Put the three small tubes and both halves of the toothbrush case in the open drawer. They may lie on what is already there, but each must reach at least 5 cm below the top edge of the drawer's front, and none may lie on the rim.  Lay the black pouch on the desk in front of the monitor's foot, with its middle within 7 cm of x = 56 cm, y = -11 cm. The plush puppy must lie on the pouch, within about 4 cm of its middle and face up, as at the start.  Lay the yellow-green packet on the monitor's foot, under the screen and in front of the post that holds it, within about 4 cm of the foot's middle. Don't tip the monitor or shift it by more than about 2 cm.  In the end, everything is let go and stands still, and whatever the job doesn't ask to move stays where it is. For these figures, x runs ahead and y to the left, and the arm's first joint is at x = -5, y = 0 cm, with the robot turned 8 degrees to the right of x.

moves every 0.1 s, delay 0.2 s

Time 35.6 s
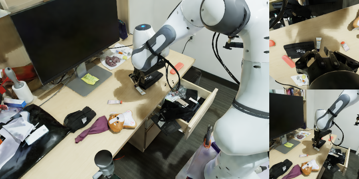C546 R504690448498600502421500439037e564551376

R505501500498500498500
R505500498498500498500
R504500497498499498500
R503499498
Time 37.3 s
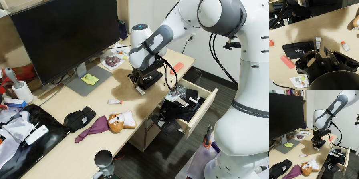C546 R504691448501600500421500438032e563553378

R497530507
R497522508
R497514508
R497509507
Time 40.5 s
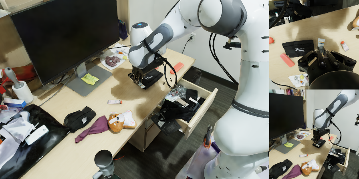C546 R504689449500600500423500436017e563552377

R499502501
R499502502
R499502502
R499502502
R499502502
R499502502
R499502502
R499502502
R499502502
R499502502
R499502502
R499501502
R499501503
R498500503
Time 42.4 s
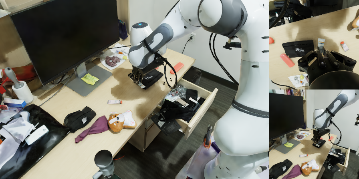C546 R504689449500600500423500436017e563552377

hold
R517500501500499500490
R535500502500498500490
R562501504500496500490
R583500503500494500490
R596498500500494500490
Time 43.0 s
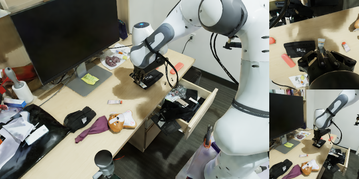C546 R508690450500600500424500435017e565552377

R599494497501493500490
R598492494501493500490
R595492492501493500490
R592497492501493500490
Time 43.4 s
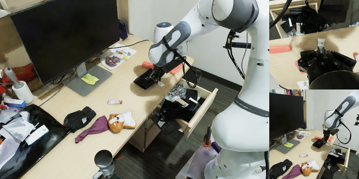C546 R535692455500600499428500430017e575550377

R590503494501493500490
R582519496501493500490
R575533499501494501490
R554556504500495501490
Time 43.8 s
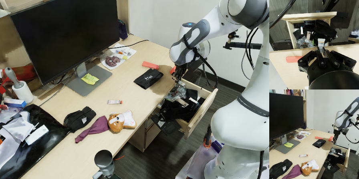C546 R564694456501600500433500426017e585548376

R536575508500496501490
R524588515500497501490
R520594521
R524588527
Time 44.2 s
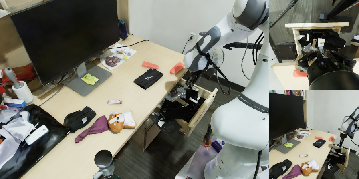C546 R583708456500600500435500424017e592556382

R529581530
R525566527
R518553523502498499490
R509540517
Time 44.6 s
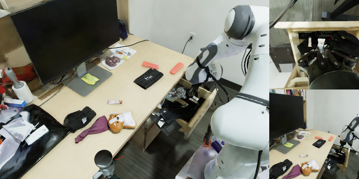C546 R589730460499600499435498424017e597573394

R503532512
R501520508
R500511506
R500504505501498499518
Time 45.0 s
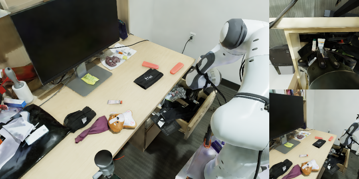C546 R594745464499600499435499424017e599587399

R500500504501498498518
R500499503501498498518
R500500501500499499510
hold
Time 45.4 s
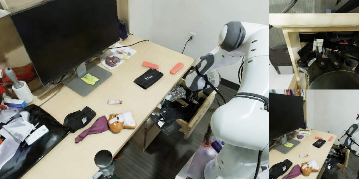C546 R594747465499600500436499423029e599589400

hold
hold
hold
hold
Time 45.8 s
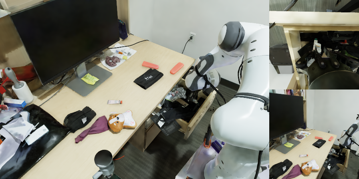C546 R594747466500600500437500422035e599589400

hold
hold
hold
hold
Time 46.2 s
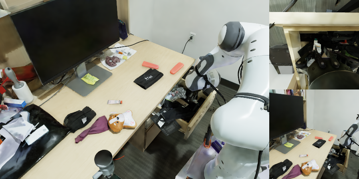C546 R594747466500600500436500423035e599589400

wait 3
R498482499
R497465498
R484442489
R471423478
R466408467498497500515
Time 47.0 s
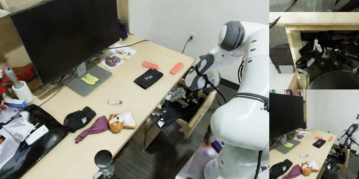C546 R594745467500600501436501423035e598587399

R466400460498494499515
R472396458498491499512
R478395457498490499500
R467407455498488499500
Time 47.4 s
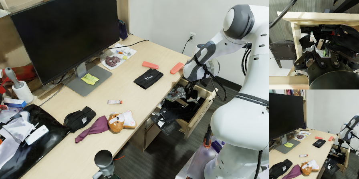C546 R584723465499600502439501421048e595570392

R456419453498485499500
R437441451498485500500
R425459452497486500500
R419476454497487500500
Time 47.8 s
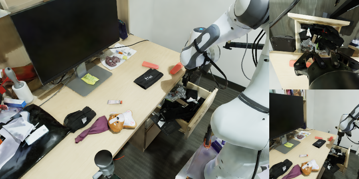C546 R575700460501600502446502416050e592552379

R416486457498488500500
R415492461498489500500
R416494463499490500500
R417495466499490499500
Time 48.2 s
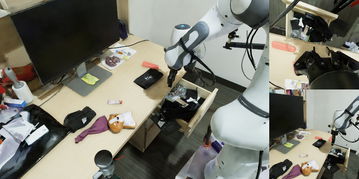C546 R550691450500600501460501409050e583545372

R418496469499490499500
R417497472499489499500
R416499476499489499500
R414501478499489499500
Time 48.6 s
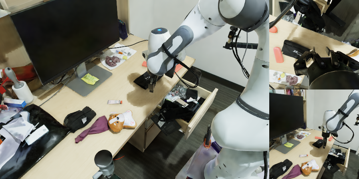C546 R523690440499600501470500405050e574545371

R413503478499489499500
R417503480499489499500
R422504482499490499500
R440504488499492499500
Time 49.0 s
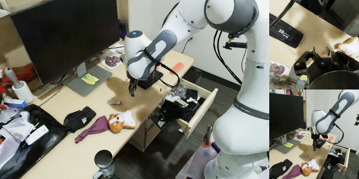C546 R494689431499600501483501402050e563549373

R456503492499495499500
R475503497499497499500
R488502500
R496501501
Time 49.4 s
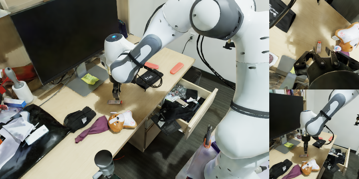C546 R475690426499600501490501400050e555553375

hold
hold
hold
R498499498
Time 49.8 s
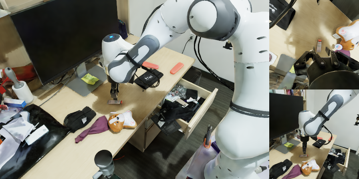C546 R474691427500600501491501400050e554555376

R498500498
R499500498
hold
hold
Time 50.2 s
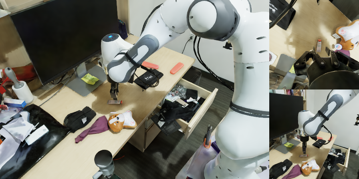C546 R473690427500600500491501400050e554555376

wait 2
R499507501500501500500
R498515501500503500500
R497521501500504500500
R496525501500506501500
R495526502501505501500
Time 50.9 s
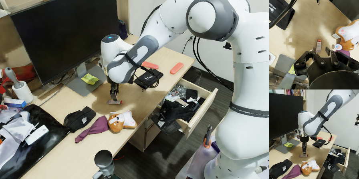C546 R474692426501600500491500400050e553556376

R495526503501504502500
R495522504502502502500
R495518504502502502500
R495512505502502502500
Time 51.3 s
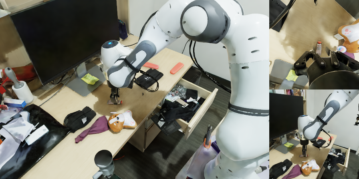C546 R474699425502600498488498401050e551560379

R494507504502502502500
R495504504502502502500
R495502504503502502500
R496501504503502502500
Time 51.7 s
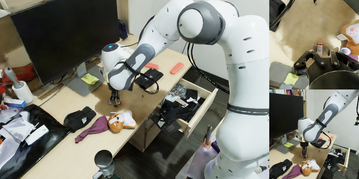C546 R474703425502600498488498401050e550562380

R496501503502502502500
R497501502
hold
R500501500501500501460
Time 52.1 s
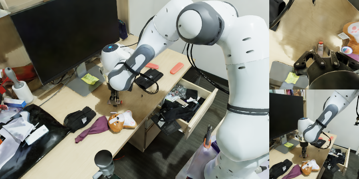C546 R473703426501600499487500401050e549562380

R501501500500500500460
R501501499500500500460
R501500498500500500463
R501500499500500500472
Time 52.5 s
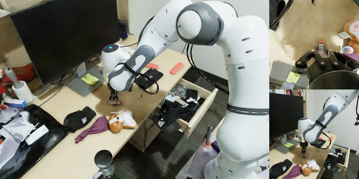C546 R472704427500600500486500401032e549563380

R501500498500500500476
R501482498500500500476
R501465498500500500476
R502455498
R504449497
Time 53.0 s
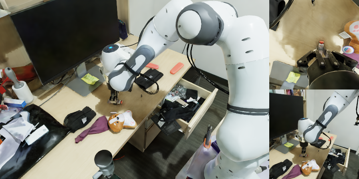C546 R472703427500600501486501401024e550562380

R508460494
R511473492497499498490
R511485491497499498490
R511492491496499499490
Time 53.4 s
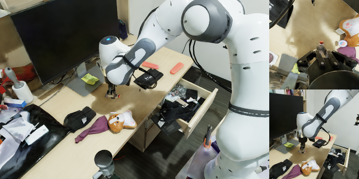C546 R470693429499600503485503401024e551558377

R510494492496499499490
R509493493496499499490
R507492495497499499490
R504493496
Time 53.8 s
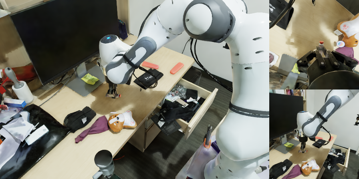C546 R471691428500600502485502401024e552556376

R502495497
R501498498
hold
hold
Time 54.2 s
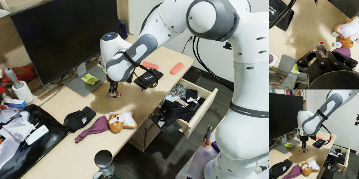C546 R473689426500600500486500401024e553555375

R499502501
R499501502
R499501502
R499501502
R499501502
R498501501
R498501501
R498501501
R498501501
R498501501
R498501501
R498501501
R498501501
R515501505500503500490
R533502509500505500490
R559502514500509500490
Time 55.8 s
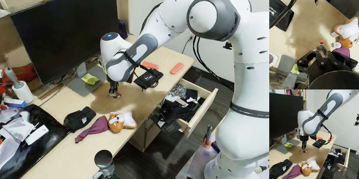C546 R473689426500600500486500401024e554554375

R580500517501512501490
R593497517502513501490
R599495514502514501490
R599493511502514500490
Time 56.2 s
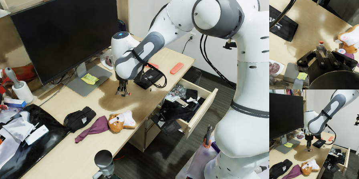C546 R484691431501600498479499402024e558553376

R596492509502514500490
R594492509502513500490
R593493509502513500490
R592494510502513500490
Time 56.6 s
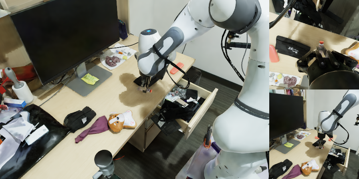C546 R516692439501600498462498407024e570547373

R591495510502513501490
R589501511503513501490
R588506512503513500490
R582520513502512500490
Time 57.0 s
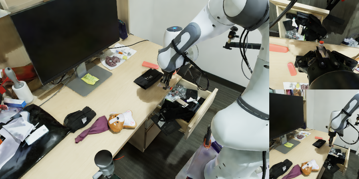C546 R545692444501600498449499414024e578544370

R575533515502512501490
R553557516501508501490
R534577517501504501490
R514592520502500503490
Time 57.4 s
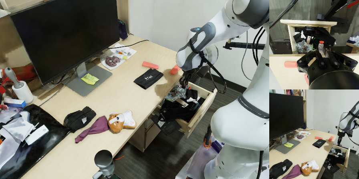C546 R569695448501600499439500421024e585545371

R501600523504499505490
R490597524508498509490
R484591524512498512490
R485575520511498511490
